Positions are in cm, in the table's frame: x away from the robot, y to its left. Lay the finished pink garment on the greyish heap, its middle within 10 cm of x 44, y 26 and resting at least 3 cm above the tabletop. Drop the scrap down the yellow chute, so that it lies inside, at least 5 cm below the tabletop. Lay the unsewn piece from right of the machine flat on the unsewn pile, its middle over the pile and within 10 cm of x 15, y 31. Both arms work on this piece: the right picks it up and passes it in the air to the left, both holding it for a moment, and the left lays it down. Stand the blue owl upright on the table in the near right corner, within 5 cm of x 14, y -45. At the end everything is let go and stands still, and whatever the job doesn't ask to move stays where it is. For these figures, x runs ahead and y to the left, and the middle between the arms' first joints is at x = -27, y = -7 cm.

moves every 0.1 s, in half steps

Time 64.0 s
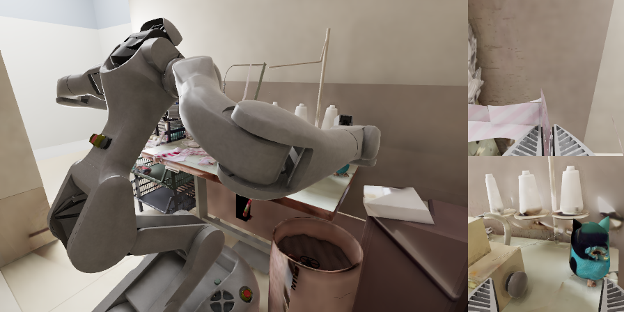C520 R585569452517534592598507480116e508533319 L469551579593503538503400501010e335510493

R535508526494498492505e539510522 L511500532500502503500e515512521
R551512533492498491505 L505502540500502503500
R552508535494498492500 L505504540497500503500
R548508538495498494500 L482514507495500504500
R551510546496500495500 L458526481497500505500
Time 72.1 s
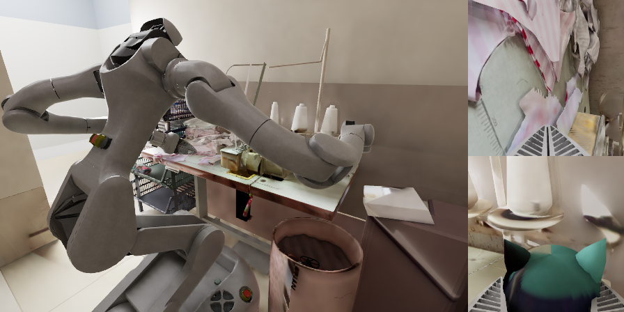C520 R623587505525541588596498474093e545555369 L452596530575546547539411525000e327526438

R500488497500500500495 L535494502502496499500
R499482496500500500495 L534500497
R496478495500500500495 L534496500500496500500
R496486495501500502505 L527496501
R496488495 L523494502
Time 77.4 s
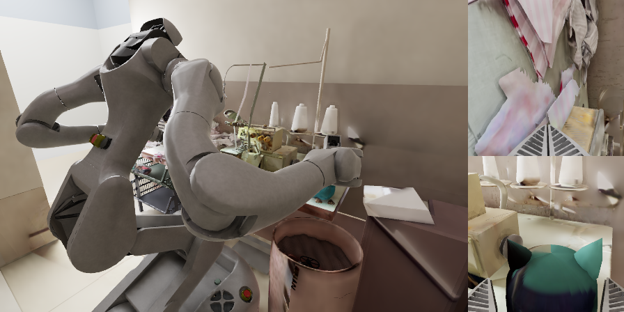C520 R581586446522540589597498477119e493550323 L464597528573547550539411526000e332540440

R491484458
R488486463
R487476459
R487480459
R491488476
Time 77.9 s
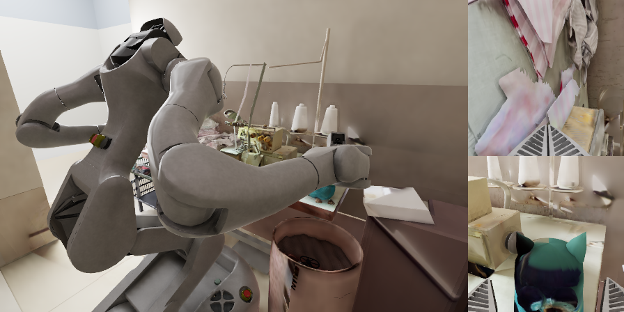C520 R579582434522541588597497477119e486546320 L464597528573547550539411526000e332540440

R492488481
R492486481
R493488480
R494488484
R495490488
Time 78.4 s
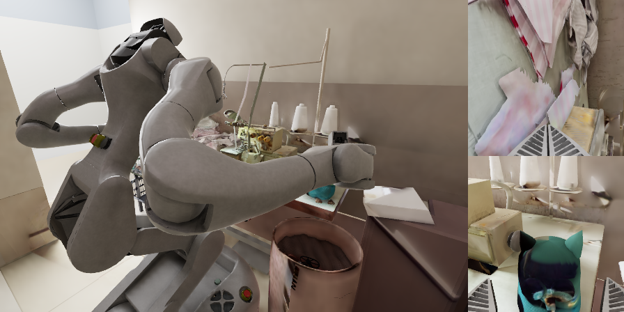C520 R578579429522541588597498477119e483544319 L464597528573547550539411526000e332540440

R497492490
R497490490
R497490490
R497492490
R496492493
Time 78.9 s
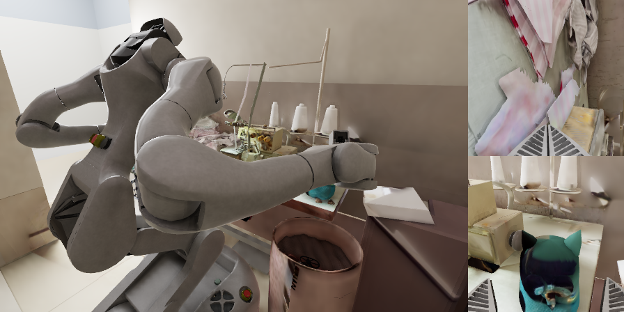C520 R577578427522541588597498477119e481543318 L464597528573547550539411526000e332540440

R499494496
R500496500
R500496500
R498496501
R498496501
R500496500
hold
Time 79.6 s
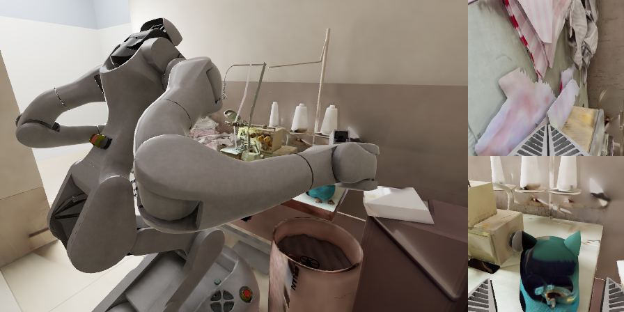C520 R577578426522541589597498477119e481543318 L464597528573547550539411526000e332540440

hold
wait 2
L518522509500498500507
L533546517
L537556529
L526538525
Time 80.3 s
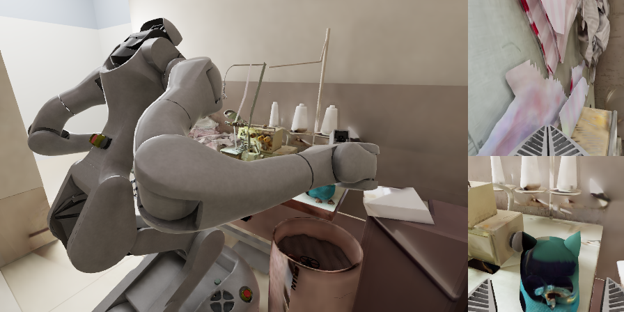C520 R577577426522540589597498477119e481543318 L471605530573547550538412527000e336549444

L510522518
L501518507
L498520504
L497524503
L481520480
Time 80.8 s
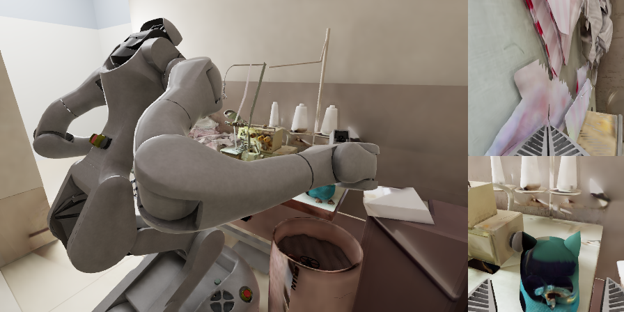C520 R577577426522540589597498477119e481543318 L472608532573545551537411526000e338551444

L467516457
L458516444
L457516442
L457516442
L457514442
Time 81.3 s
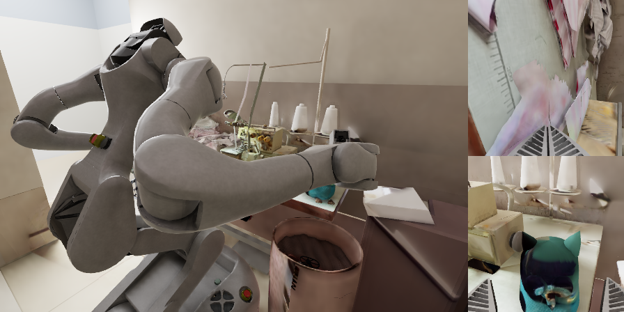C520 R577577426522540589597498477119e481543318 L464608520573544551536410526000e333539436

L457514442
L457514442e491438455
L472514461e497462469
L486514480
L470490473503502497500
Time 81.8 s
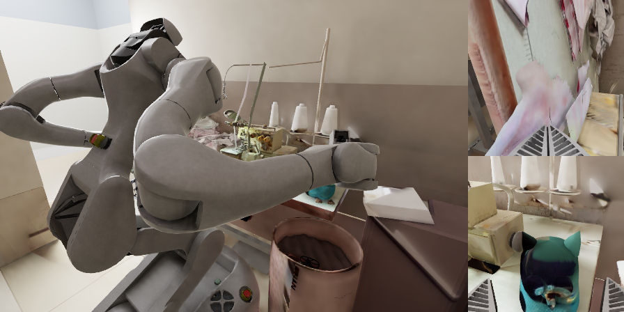C520 R577577426522540589597498477119e481543318 L458608513573545551537411526000e331530429

L450468458506502492500
L437480449513500484500
L437498446516500479500
L453512456508502485500
L463520465508502485522
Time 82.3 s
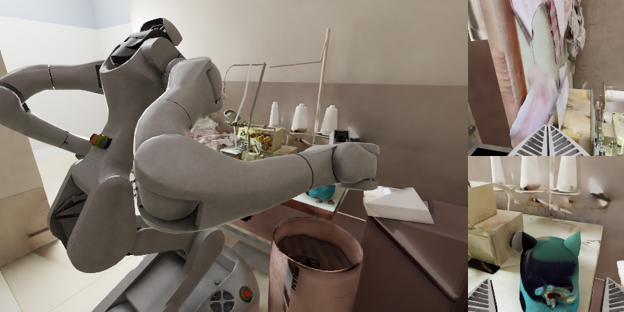C520 R577577426522540589597498477119e481543318 L445603503579526556521403515004e330517424

L469520469512502483522
L473522473511502485513
L482516481509502490500
L488516486508502488519
L493516488508502488519
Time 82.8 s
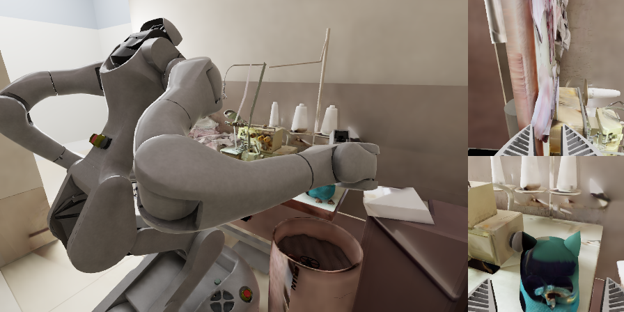C520 R577577426522540589597498477119e481543318 L439607499581511557509401506033e331525425

L497516490508502491510
L498514491505502493500
L498512494505500493500
L498510491505500493500
L499510493505502493500
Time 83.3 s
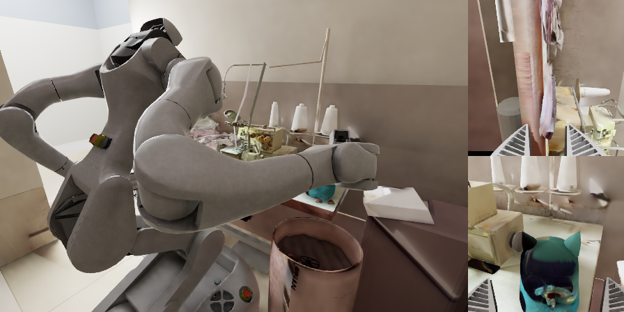C520 R577577426522540589597498477119e481543318 L438610498582503558503400501038e333532426

L498510494505502493500
L501506494
L502504493
L502500493
L502500493
L503500495
L503500495
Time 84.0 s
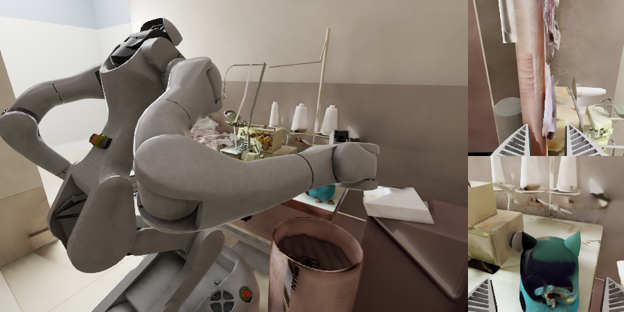C520 R577577426522540589597498477119e481543318 L437611497582500557500400499038e334535427

L502500496
hold
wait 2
L517500514
L530500527
L534498532
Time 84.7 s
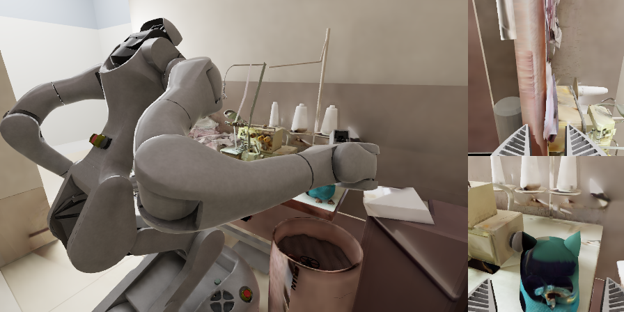C520 R577577426522540589597498477119e481543318 L441611500582500557501400499038e335537427

L527498527
L522498521
L520498517
L516498516
L512496514
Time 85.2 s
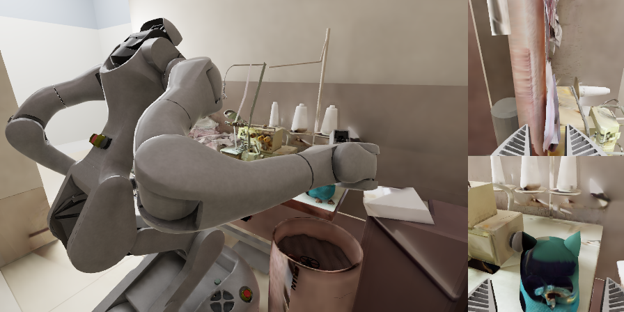C520 R577577426522540589597498477119e481543318 L446611504583500556501400499038e336540429

L510498512
L509498511
L509498511
L509498511
L508498509
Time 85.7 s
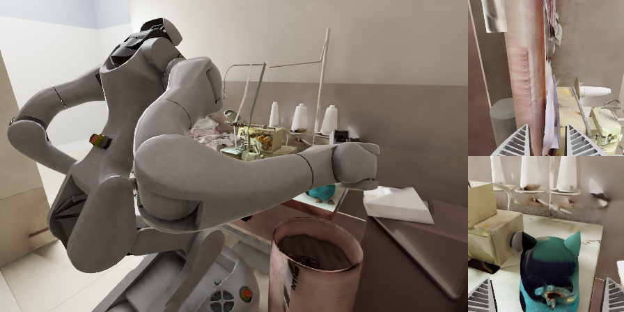C520 R577577426522540589597498477119e481543318 L448611505583500556501400499038e336541429

L502498506499498498495
L501498504499498498495
L499500506499498498494
L499500506499498498494
L498500504499498498494
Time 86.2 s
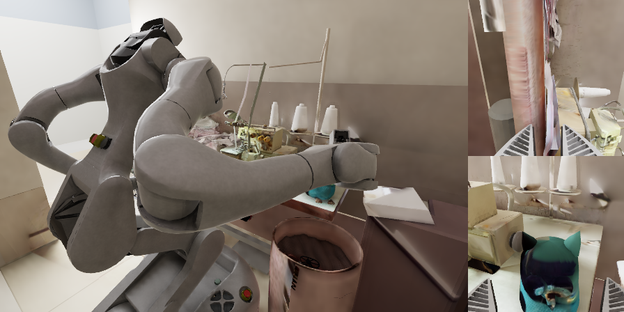C520 R577577426522540589597498477119e481543318 L449611506582499557500400499028e337542429

L498500501500498500494
L498500501500500500494
L498500501500500500494
L498500501500500500494
L498500501500500500494
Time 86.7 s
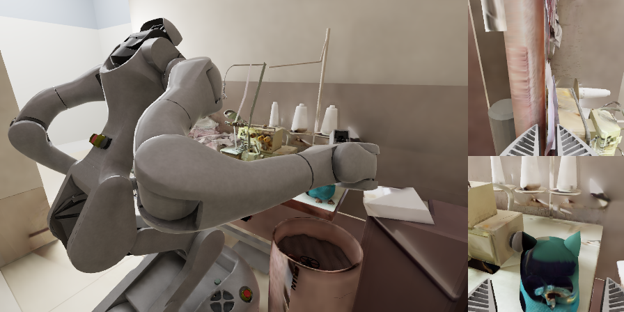C520 R577577426522540589597498477119e481543318 L449611506582499557500400499016e337542429

L498500501500500500494
L498500501500500500495
L500500500500500500495
L500500500500500500495
L500500500500500500495
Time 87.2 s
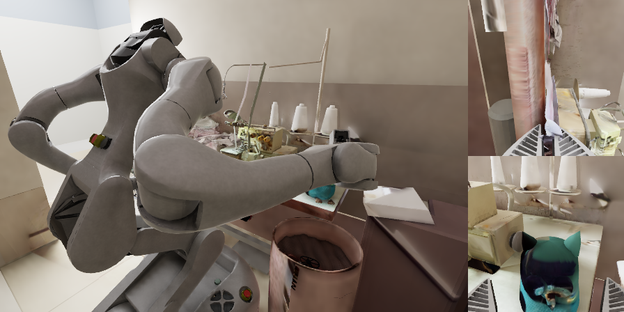C520 R577577426522540589597498477119e481543318 L448611506582499557500400499010e337542429

L500500500500500500495
L500500500500500500507
hold
hold
hold
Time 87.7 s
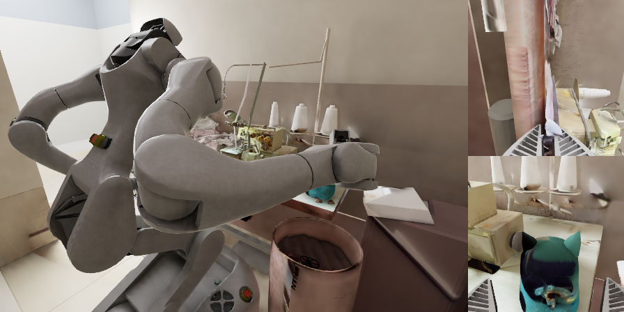C520 R577577426522540589597498477119e481543318 L448611506582499557500400499010e336541429

hold
L493462514500504500500
L488426526500510500500
L499408524500510500500
L510408518498510501500
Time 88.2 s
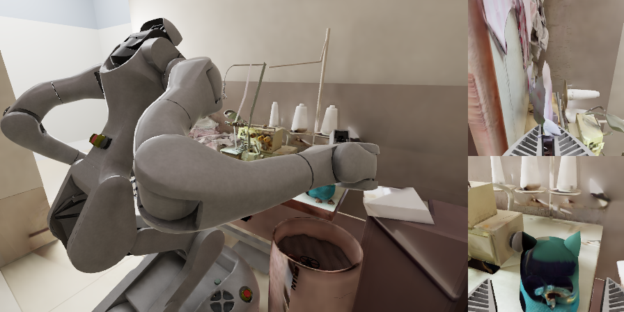C520 R577577426522540589597498477119e481543318 L447596513584499554500400498010e331533432

L519406523498506501500
L529406525
L539408535500500497500e496482493
L546410540501500494500e502502493
L552408547504496492500
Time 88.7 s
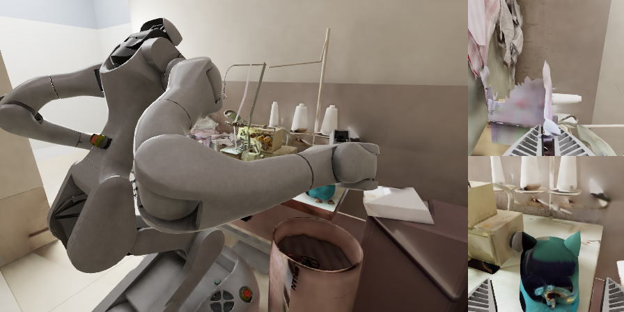C520 R577577426522540589597498477119e481543318 L454576521585499553499400499010e328525432

L558408551506496492500
L558410561506490492500
L559412565508488494500
L555410563506486492500
L551408564506482492500
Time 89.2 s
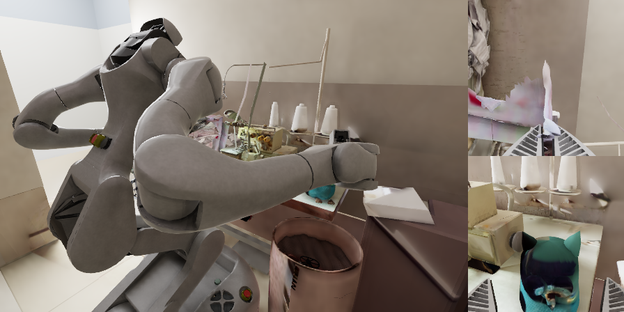C520 R577577426522540589597498477119e481543318 L470555536580492560494400495010e335542435

L532400557506476495500
L509388552505470496500
L484396552505468496500
L468406558505468496500
L462438563502470499500
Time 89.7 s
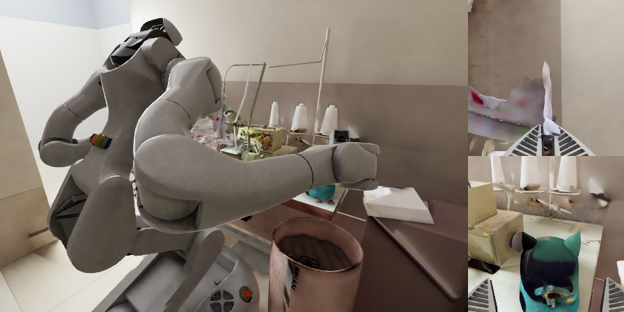C520 R577577426522540589597498477119e481543318 L470534549563491577496400491010e349561436

L458458566500474497500e569562508
L468474550500482497500
L494502546499486498500
L512530552496486501500
L513526544496490501500
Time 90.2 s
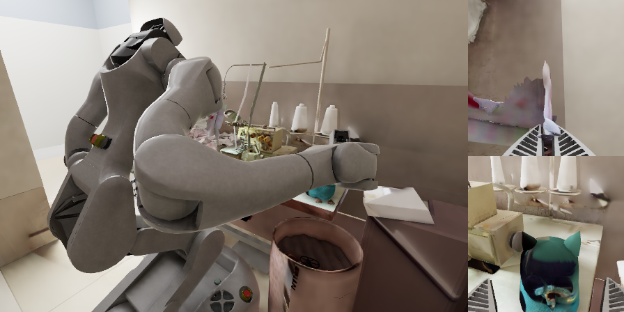C520 R577577426522540589597498477119e481543318 L468535562551493586498400493010e364573440

L513528541496490501500
L517540546494490502500
L516540544494492502500
L516538544494490502500
L518544547494490502500
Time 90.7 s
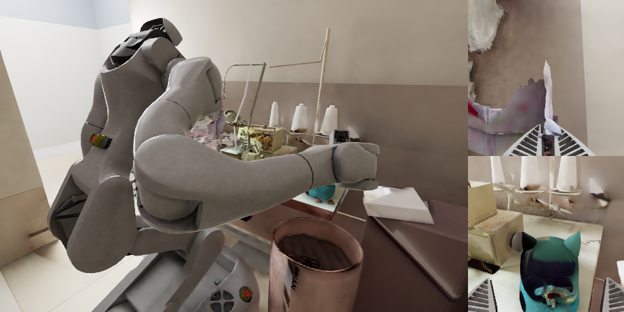C520 R577577426522540589597498477119e481543318 L472544571546499589501400498010e375579445

L517536543494492499500
L517530548496492501500
L519528557496492501500
L515524555496492501500
L515522555496494501500
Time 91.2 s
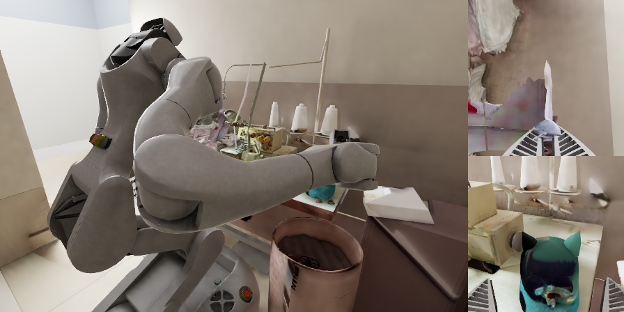C520 R577577426522540589597498477119e481543318 L478555584540504591502400504010e387584454

L514526561
L516524554496500501500
L521524553
L525526558496500501500
L522524552
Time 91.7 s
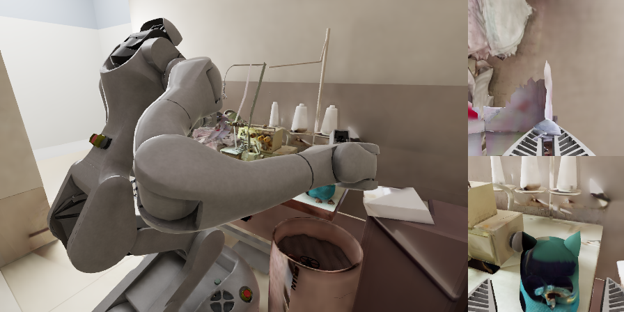C520 R577577426522540589597498477119e481543318 L481563599539509592503400508010e393585465

L522522552496500501500
L523528556494502502500
L522526552
L521528550497500503500
L522532555494500502500e534494537
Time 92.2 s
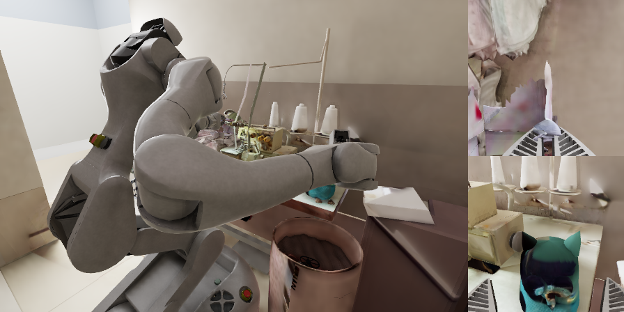C520 R577577426522540589597498477119e481543318 L486572612539514591505401513010e399584474

L519522544
L522526539493502501500
L521540545491500502500
L514528533494500502500
L512534527493500504500
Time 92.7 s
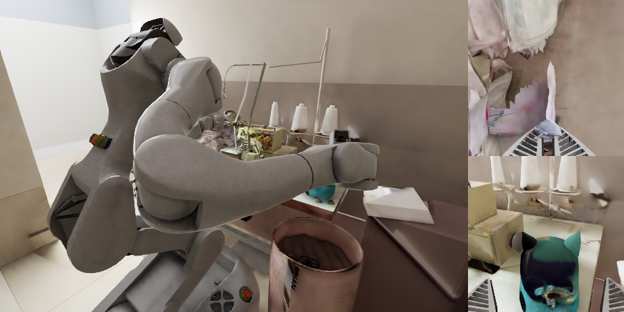C520 R577577426522540589597498477119e481543318 L489580622538520590507402519010e404583482

L512552529488500505500
L511544519490502503500
L506512508497502500514
L501500502500500500514
L502498499500500500509
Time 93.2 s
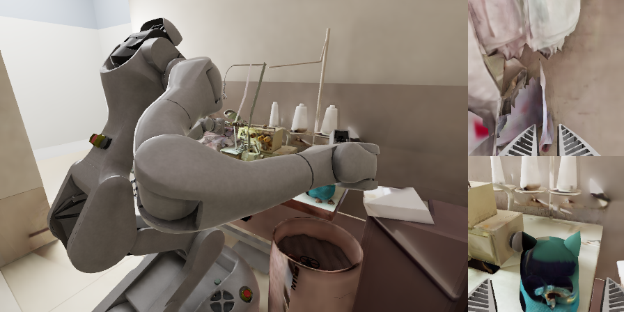C520 R577577426522540589597498477119e481543318 L491587625539525589508403524022e406582485

hold
hold
hold
hold
L490492472
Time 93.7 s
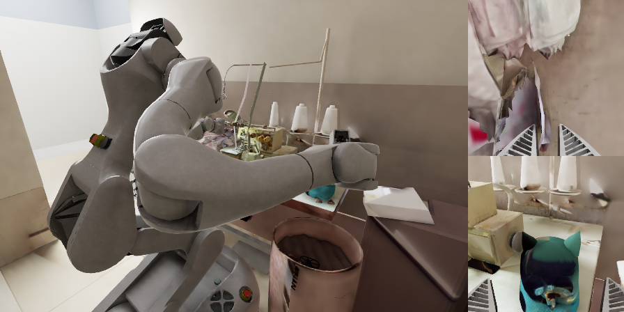C520 R577577426522540589597498477119e481543318 L491587625539525589508403524022e406582485

L478488445
L479498455
L473486452
L469466437
L464450426
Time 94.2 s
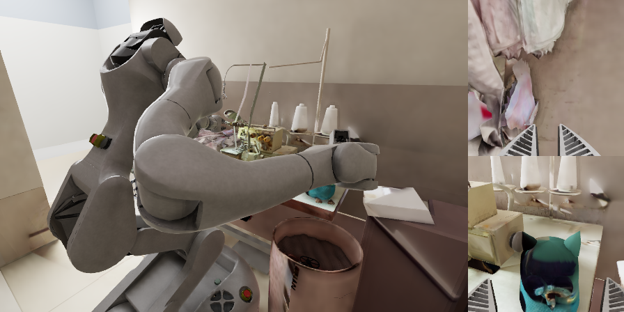C520 R577577426522540589597498477119e481543318 L486580613539525589508403523022e401584476

L463442424
L476464455
L488492486
L495506497
L496504498
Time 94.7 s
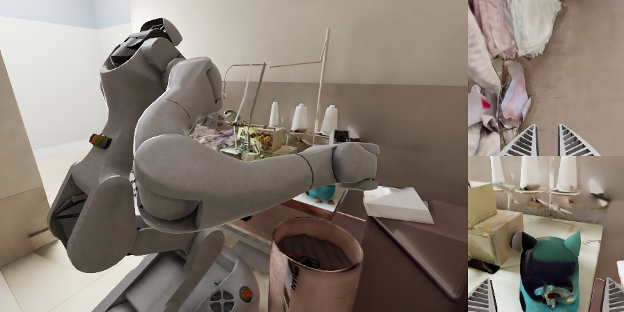C520 R577577426522540589597498477119e481543318 L482572603539525589508403523022e398585470

L496504498
L497504500
hold
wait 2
L507502505503506510500
L513502510507514520500
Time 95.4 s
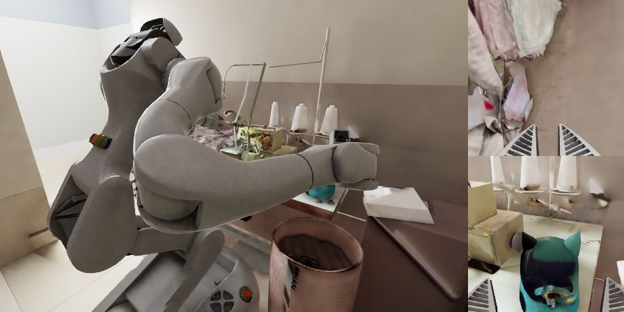C520 R577577426522540589597498477119e481543318 L482573603539525588510403523022e397585470

L519502513509518526500
L520500512510518525500
L520500512509518524495
L519502513508518525495
L519500513509518526495
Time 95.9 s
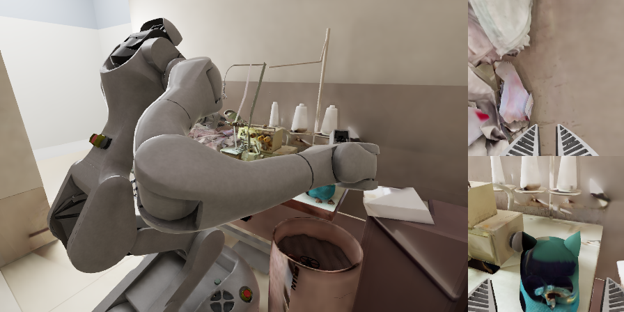C520 R577577426522540589597498477119e481543318 L486574606546529584537408511018e389581481

L520500512509518526500e485486538
L520500512508518525500e489484537
L522500513509518524500
L519500513509518524495
L519500513509518524495
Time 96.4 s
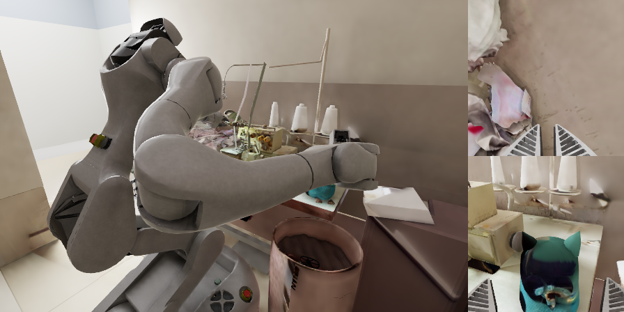C520 R577577426522540589597498477119e481543318 L491575609552533579557418497012e384577492

L518498516509518526500
L518500516510518528500
L523500515512522529500
L526502512510524531500
L526500515510522531500
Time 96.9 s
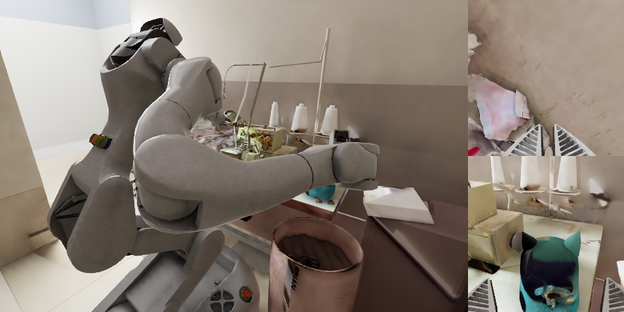C520 R577577426522540589597498477119e481543318 L495577612555541573574436480011e381568504

L524500516512520529500
L521502516510520528495
L521502516509520526495
L521502516509518526500e515464540
L520504515509518524500e518468537
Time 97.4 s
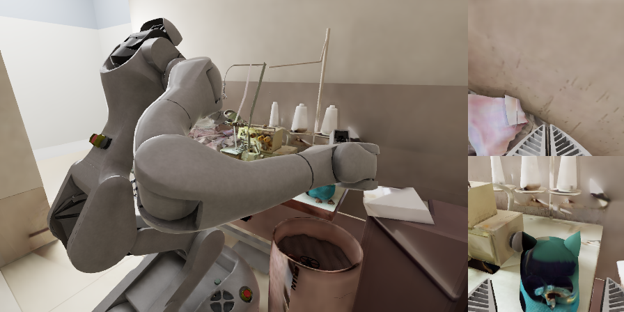C520 R577577426522540589597498477119e481543318 L501579616556549567582458462002e383558516

L518504516509516521496
L515508518508514522500
L515508518507514520500
L514504520508514519500
L514508520508514519500
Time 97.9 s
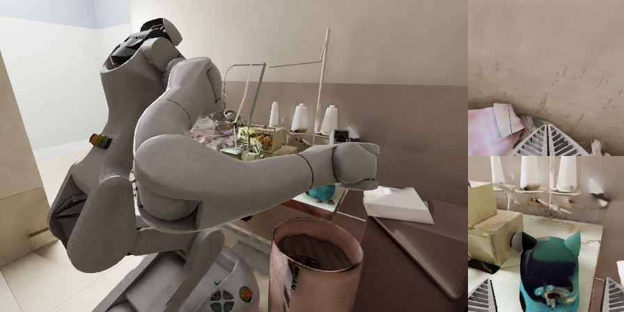C520 R577577426522540589597498477119e481543318 L505584619555555563583476450000e387550524

L515512518507512518507
L515514521507512518500
L515512518507512518500
L511508519506510516500
L507500512504506507500
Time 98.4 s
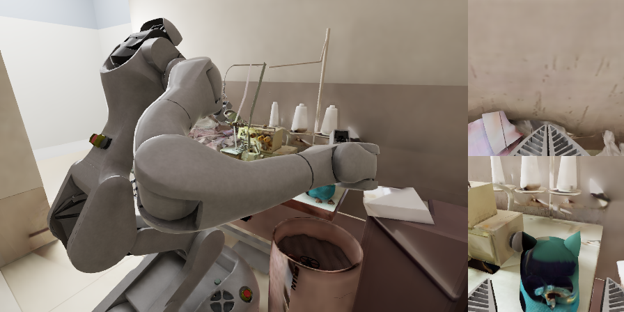C520 R577577426522540589597498477119e481543318 L509588623552559561580491441000e393543529

L505500509502504506500
L506506508502506509500
L506504508502506509500
L505502509502504506500
L504504507502504506500
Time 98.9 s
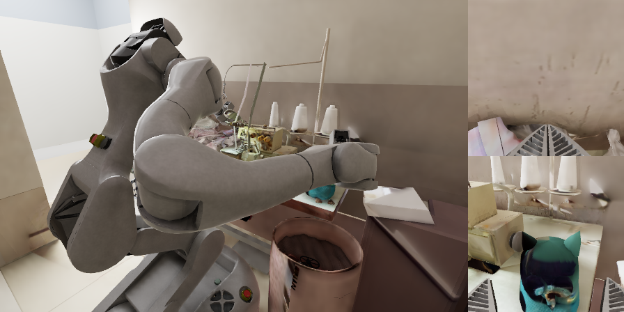C520 R577577426522540589597498477119e481543318 L511590624551561561578497438000e395540531

L505504506502506506500
L504504507502506506500
L499500506
hold
hold
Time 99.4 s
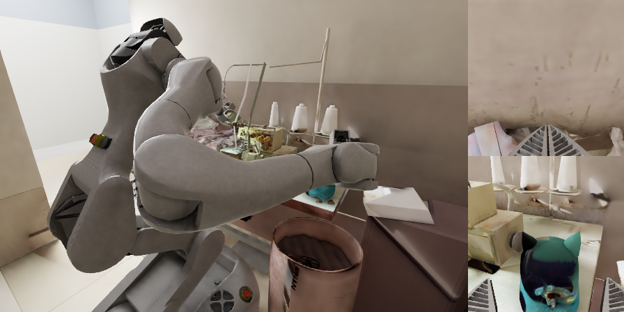C520 R577577426522540589597498477119e481543318 L512591625551562560576500435000e396539532

hold
hold
hold
hold
hold
L500510500
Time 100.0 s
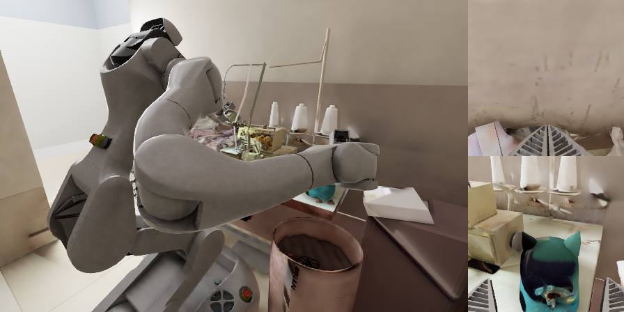C520 R577577426522540589597498477119e481543318 L511591625551562560576500435000e396538532

L500518500
L500520500
L500514500
L502512499
L502512499
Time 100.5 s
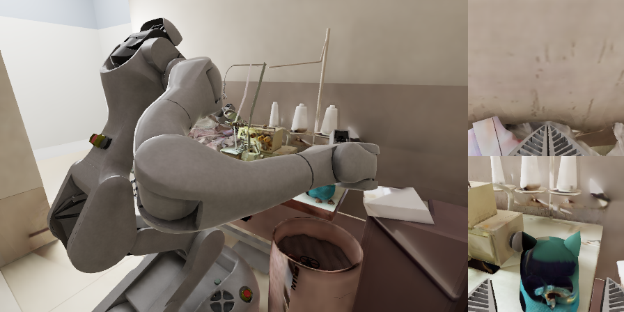C520 R577577426522540589597498477119e481543318 L511594625551562560576500435000e396539532

L502514499
L503514500
L502512499
L502512499
L502510499
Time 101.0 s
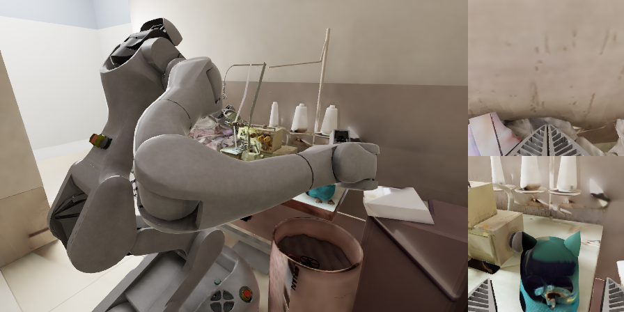C520 R577577426522540589597498477119e481543318 L511596625551562560576500435000e396540532

L502506499
hold
hold
hold
hold
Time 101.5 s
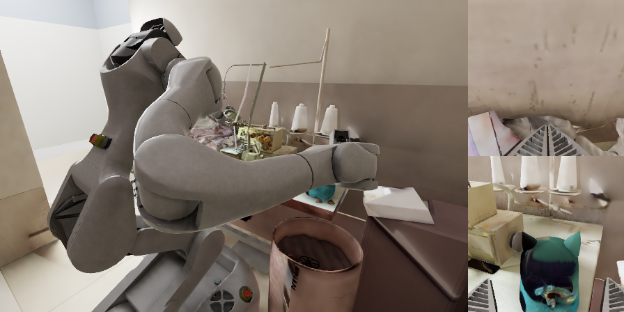C520 R577577426522540589597498477119e481543318 L511597625551562560576500435000e397540531

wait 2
L504494499
L510488497
L516490497
L517496496
L512498498
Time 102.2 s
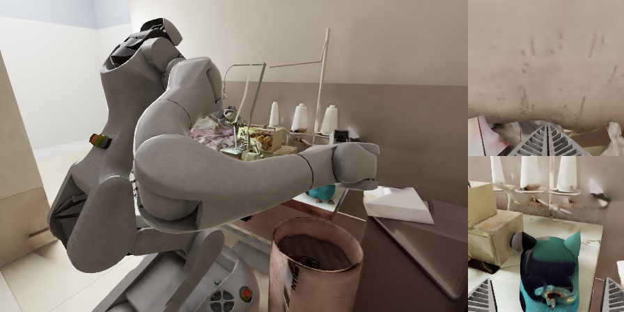C520 R577577426522540589597498477119e481543318 L514596624551562560576500435000e398540532

L504500502
L500504503
L498506501
L500506500
L500508500
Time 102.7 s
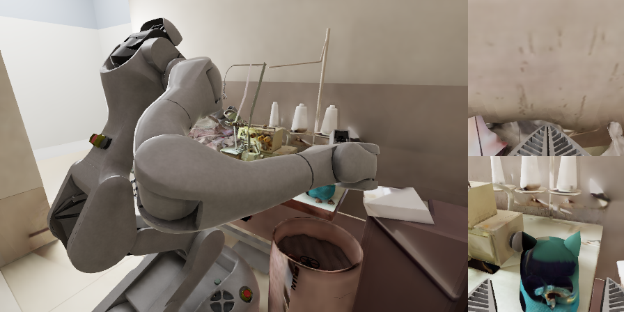C520 R577577426522540589597498477119e481543318 L515597625551562560576500435000e399540532

L500510500
L500506500
hold
hold
hold
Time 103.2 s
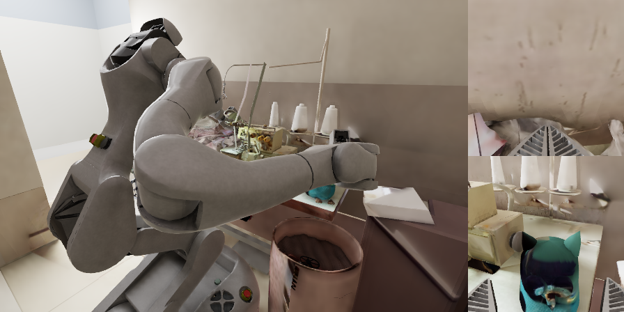C520 R577577426522540589597498477119e481543318 L515598625551562560576500435000e399541531

hold
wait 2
L495470494
L490438488
L474426472502500499514
L465428461504500499513
